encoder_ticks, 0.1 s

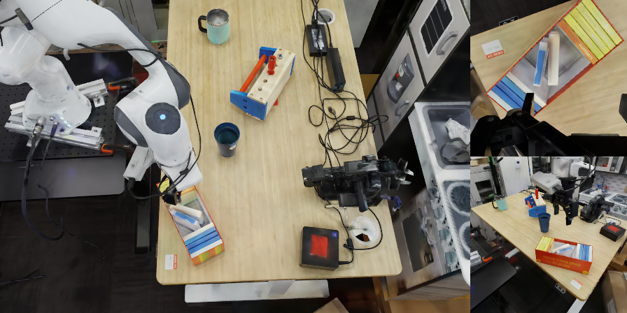R joints -20 8 -22 -130 4 138 -26, 396 -358 242, -1 0 -100, 35 94 0, 88. Camera 508 -780 1244, 3 45 -89, 100 -6 0
1821,2137,1795,572,2099,3616,1750,88

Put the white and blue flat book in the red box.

done
